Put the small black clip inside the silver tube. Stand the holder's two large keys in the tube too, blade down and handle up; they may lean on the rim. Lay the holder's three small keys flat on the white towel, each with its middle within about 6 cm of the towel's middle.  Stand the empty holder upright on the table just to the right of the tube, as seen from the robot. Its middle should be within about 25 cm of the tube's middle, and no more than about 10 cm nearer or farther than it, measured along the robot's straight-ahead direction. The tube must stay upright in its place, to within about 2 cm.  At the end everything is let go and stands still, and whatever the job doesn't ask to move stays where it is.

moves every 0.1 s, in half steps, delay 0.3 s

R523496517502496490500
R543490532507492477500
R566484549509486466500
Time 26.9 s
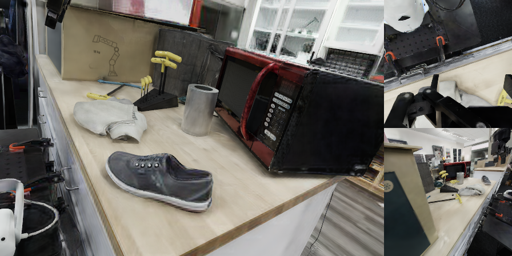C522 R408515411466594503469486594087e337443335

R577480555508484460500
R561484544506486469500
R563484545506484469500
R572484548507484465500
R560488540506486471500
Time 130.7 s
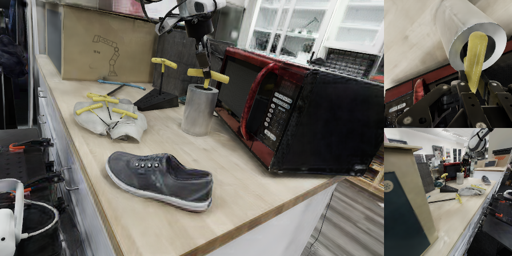C522 R516529427538591516509479597021e390434369

hold
hold
hold
hold
hold
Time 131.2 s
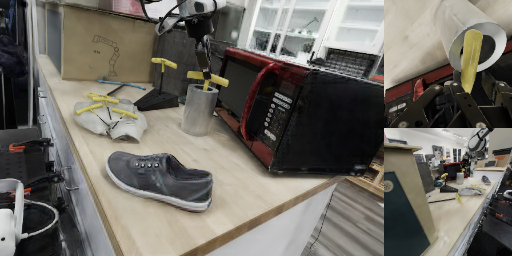C522 R516529427538591516509479597036e390434368

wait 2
R492466497
R487432494
R470424517498504500500
R457428539496508501500
R452446556494512503500
R450474570492514503500
R453494578490516503500
R455506581490516503500
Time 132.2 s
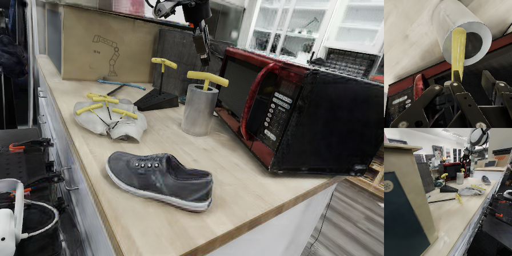C522 R510518431538591515512479597036e385433365

R469508565492512501500
R473510567492514501500
R476512568490516501500
R469514579490516503500
R478512570492512501500
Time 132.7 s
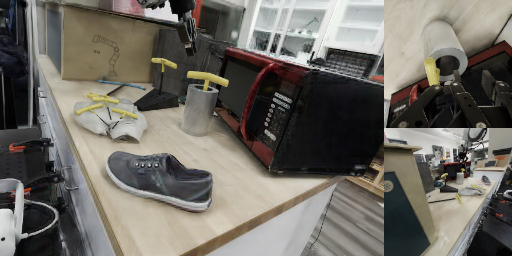C522 R500516443537593509520483596036e383432366

R477514574492512501506
R477514576490514501506
R470514583488518502505
R479514574490514501500
R477514578492514501500
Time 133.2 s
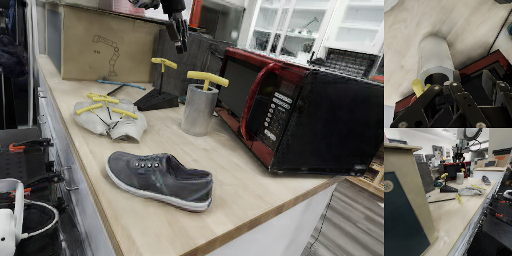C522 R492517455535594502530487595042e384433371

R477516580492514501500
R472516587490516501500
R479516574490512501500
R475516580490512501500
R474518583490514501500
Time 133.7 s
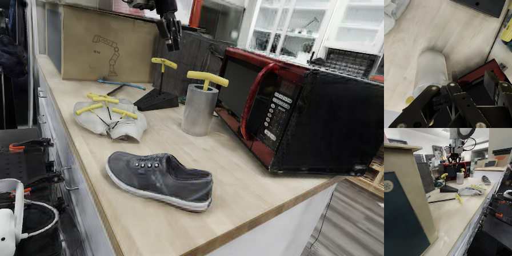C522 R484518466534594495538491592042e386435378

R470516587490516501500
R477516578492512501500
R481518574492512501500
R485518565492510501500
R488516558494510501500
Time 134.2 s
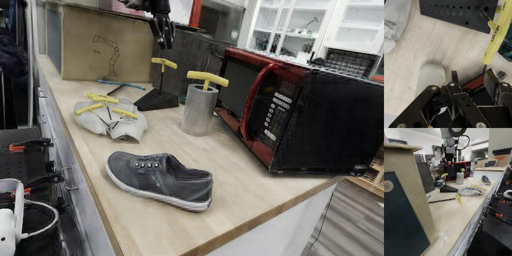C522 R475519479531594488547496588042e389438387

R490516554494508501500
R491516548494506501500
R492516544496504501500
R494516539496504501500
R493516535
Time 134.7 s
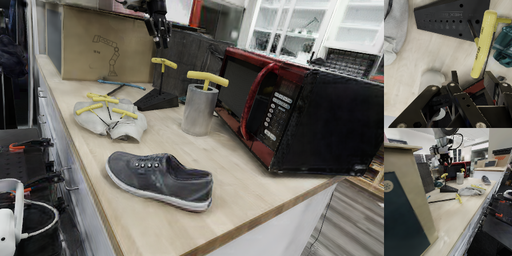C522 R472520487529594484552499585042e391441394

R493518533496504501500
R491518534
R494518531
R496518527
R499516522
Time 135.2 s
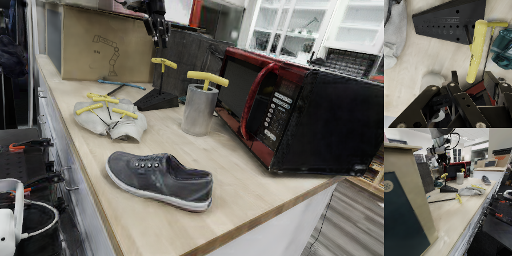C522 R470520490529594482554499584042e392443398

R501516518
R500516516
R500516516
R500516514
R499512510
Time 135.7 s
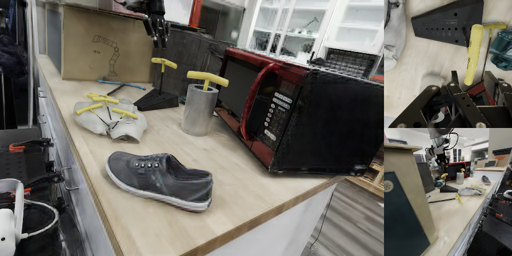C522 R470520492529594482554500584042e392444399

R501506506
hold
R502496498
R501494496
R499496496
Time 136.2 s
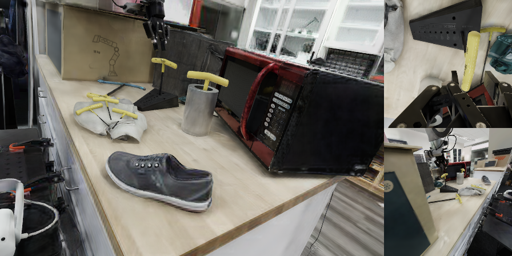C522 R469522494528594481554501584042e393446401

R497498496
R497500496
R495500497
R497500496
R497500496
R497500496
R508520497
R514536496
R516540498
R518546501
R521546505
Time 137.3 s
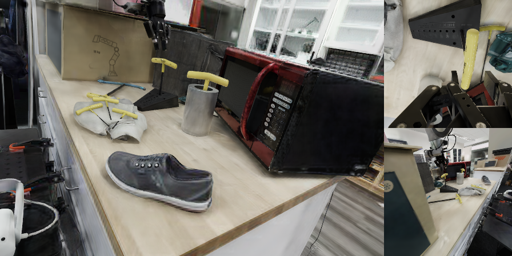C522 R470523493528594480555501584042e393446402

R519544507
R517536508
R515532508
R515528506
R515528506
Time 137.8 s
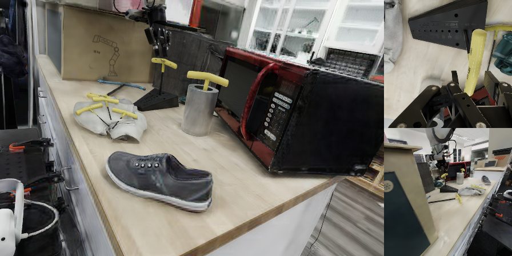C522 R472528492528594479555502583042e394447403

R517530506
R517530506
R515526506
R513522508
R513516508
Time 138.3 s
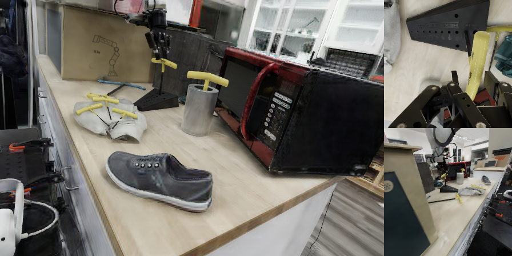C522 R473532492528594479555502583042e395447403

R511512508
R511512508
R511512508
R509510507
R507508505
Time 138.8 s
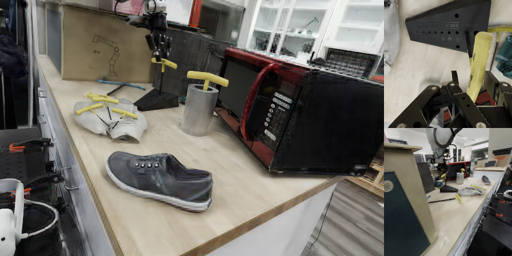C522 R473533492528594479555502584042e395447403

R503504504
hold
hold
hold
hold
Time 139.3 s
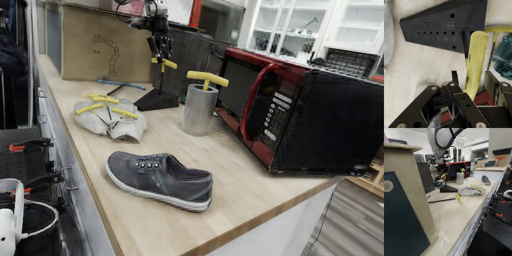C522 R475535492528594481555500584042e396448403

hold
hold
hold
R500498500500500500460
R500498500500500500460
R498498500500500500460
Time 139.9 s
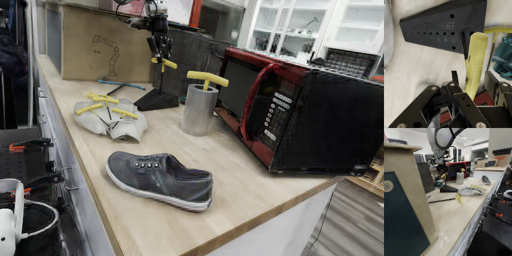C522 R475535493528594481554500584042e396448403

R498498500500500500470
R500498500500500500480
R500498500500500500480
R500498500500500500480
hold
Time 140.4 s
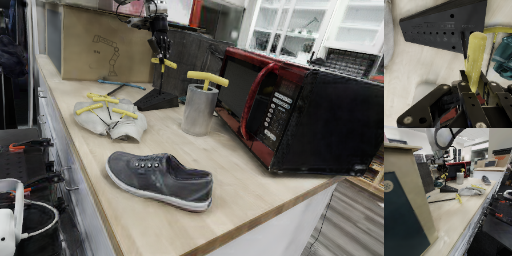C522 R475535493528594481554500584019e396448403

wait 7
R498480500
R498462500
R498444500
R498432498
R495412497
R495396497
R513382476495492505490
R528376455493484505490
R548384428491476507490
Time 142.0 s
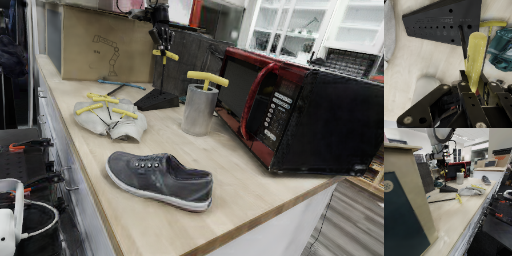C522 R475525493529594482555499583019e395446401

R563394408489470508490
R563418406489470510490
R556438411489472510490
R547452422489474510490
R527472448491480507490
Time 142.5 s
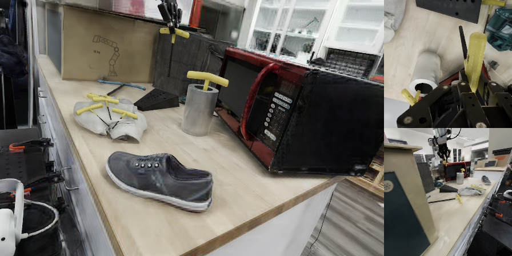C522 R483502484531593482546502589019e395443396

R527480448493480507490
R532484443493478507490
R540484429493476509490
R533490438495480507490
R535498434495480507490
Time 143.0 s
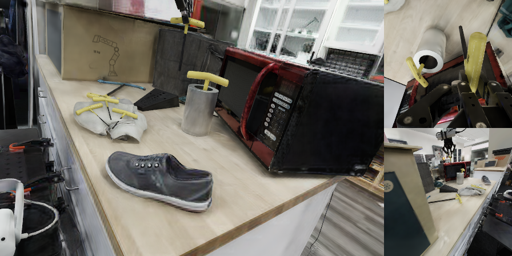C522 R494493470532593482534507594019e395441390

R535504436495478507490
R541510433497476507490
R534510444499480506490
R531512449499482506490
R522512458499482506490
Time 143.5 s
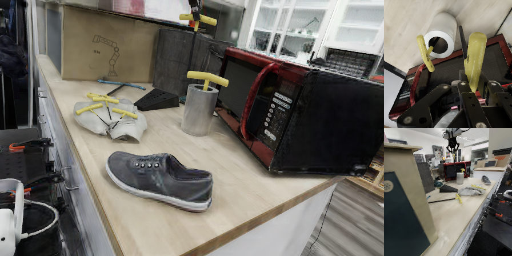C522 R503491457532593480524513596019e396440387

R517514465501484506490
R514514472501484506490
R511512476503486506490
R509510480503488504490
R506508483503490504490
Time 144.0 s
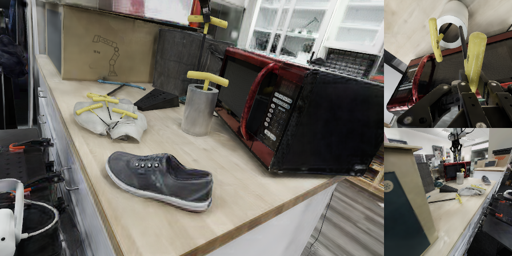C522 R509491449532593480517516597019e397439384

R504508485503490504490
R504508485503490504490
R506510485503490504490
R502510488503490504490
R499508494503492504490
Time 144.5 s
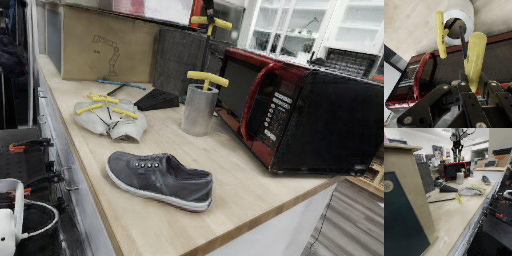C522 R512492445532593480513517598019e397439383

R496508499505494503490
R494506501505494503490
R494506501505494503490
R494506501505494503490
R496506499503496504490
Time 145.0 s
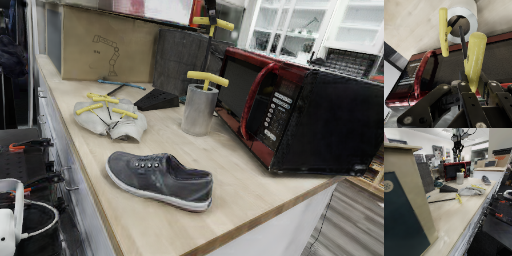C522 R513492443532593480512517598019e397438382

R496504499
hold
hold
hold
hold
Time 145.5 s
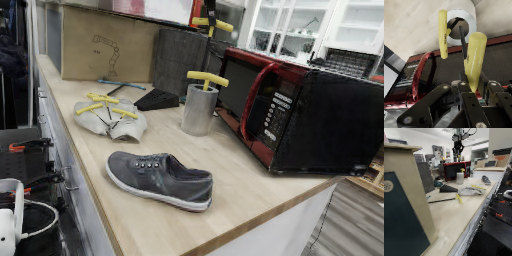C522 R513493443531594482509516598019e397438381

hold
hold
hold
hold
hold
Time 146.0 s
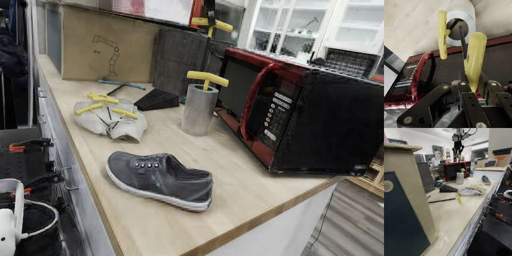C522 R512493443531594482509516598019e396438381

R502524498498500498490
R501550494495500497490
R503576492495500495490
R502594488495500495490
R500580486497502494490
R498580484497504496490
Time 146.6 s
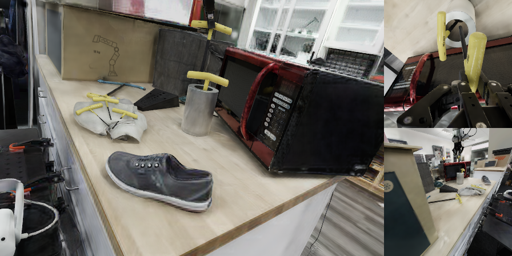C522 R513497444531594482508516598019e396438381

R498578484499504494490
R500568484499504494490
R500572484499504494490
R500570484499504494490
R502566486497504494490
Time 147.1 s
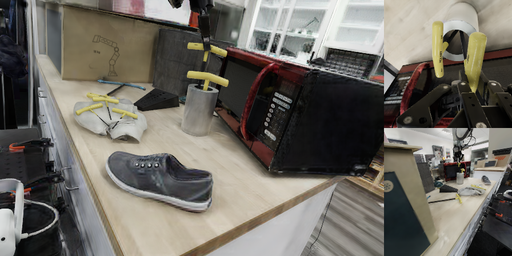C522 R512513442531593482506517598019e397438381

R504546487497504496490
R507538491497504496490
R511532494499504494490
R513532494499504494490
R513530494499504494490
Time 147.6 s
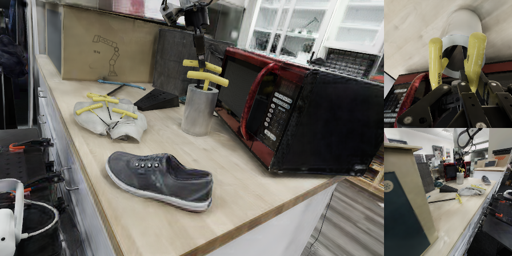C522 R511526440531593482506517598019e397438381

R513526494497504494490
R514522496497504494490
R514522496497504494490
R516522496497504496490
R516522496499506496490
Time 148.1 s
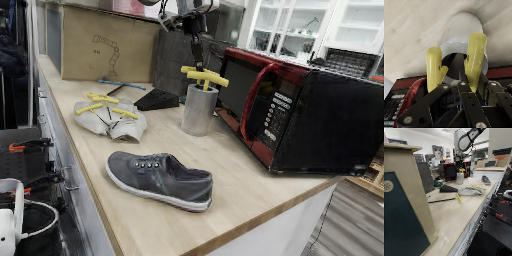C522 R510531440531593482506517598019e397438381

R516518496499506496490
R516512498499504494490
R516508498499504494490
R516504498497504494490
R516502498497504496490
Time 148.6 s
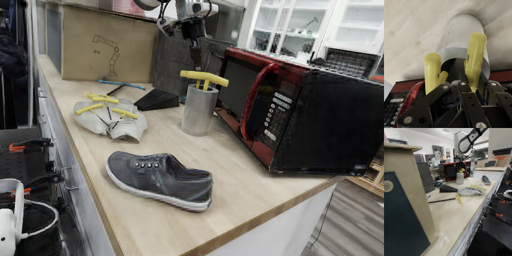C522 R510534439531593482507517598019e398439382

R514502498497504496490
R514502498
R512502502
R509500505
R507498505
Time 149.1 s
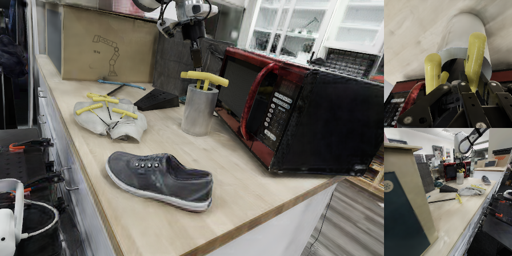C522 R511535439532593481508517598019e398439382

R505496505
R502496502
hold
hold
R498500498
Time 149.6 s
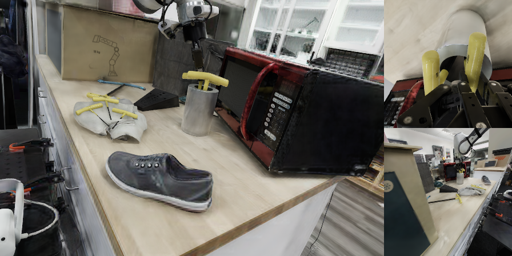C522 R513535439533593481509517598019e399439382

R496500499
R496500499
R496500499
R495500497
R497500496
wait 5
R498498500500500500516
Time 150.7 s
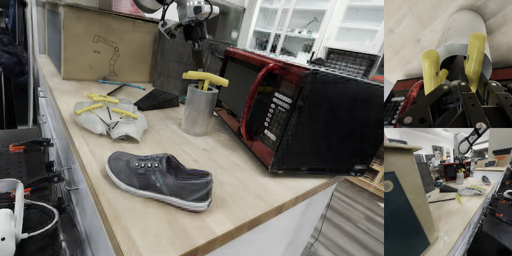C522 R513535439532593481509517598019e399439382

R498498500500500500516
R498498500500500500516
R498500500500500500510
hold
hold
hold
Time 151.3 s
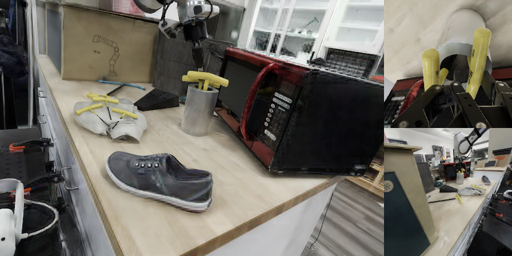C522 R513534439532593481509517598035e399439382

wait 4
R494468503
R488434504
R473424512507510503500
R460428518513518506500
R447464524520530511500
R441500527524540515500
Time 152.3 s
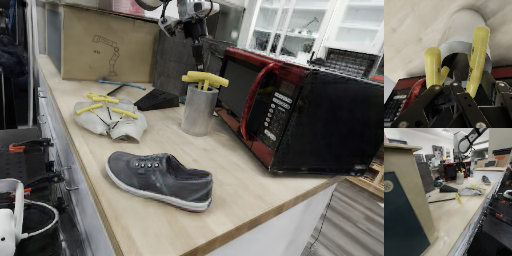C522 R512531439532593480509518598036e398439382

R439526527527546516500
R439540527529548518500
R437544525529548518500
R435544526529548516500
R435542526529548516500
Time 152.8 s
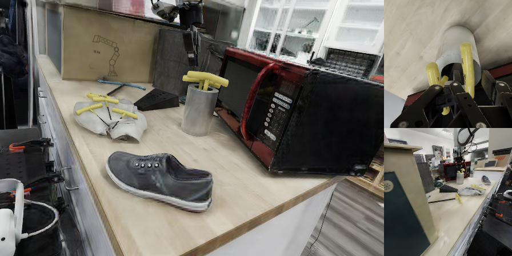C522 R502527443521597487530507595036e395437380

R435538526530550514500
R435536528532550513500
R437536525532550513500
R437536525532550513540
R437536525532550511540
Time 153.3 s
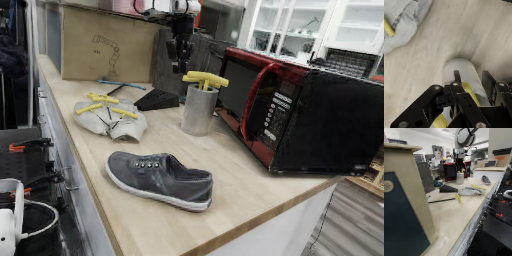C522 R492535447508600496554500584036e394437379

R437534525532552511540
R437534523532552511540
R436532521532552511531
R438532521532552511522
R438530521530552512513
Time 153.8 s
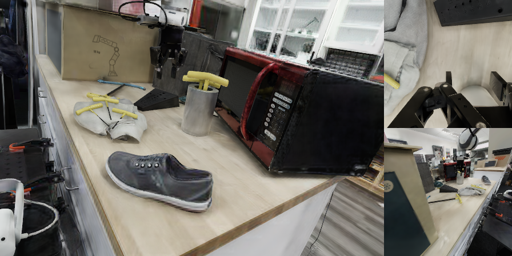C522 R480543453498599513578494562065e391435377

R440530521530552512500
R440530519530554512500
R442530519530554512500
R448530516528554512500
R454530515528554512500
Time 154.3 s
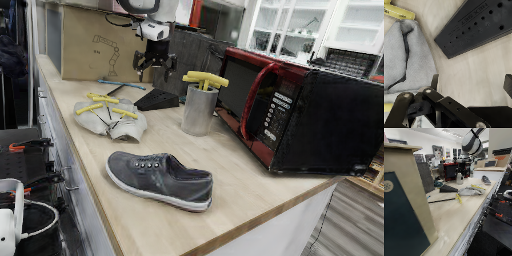C522 R469550457494596529592494539088e388434374

R466530515524556511500
R478530513521556507500
R489526510512556502500
R499526506506558499500
R507526507502558498500
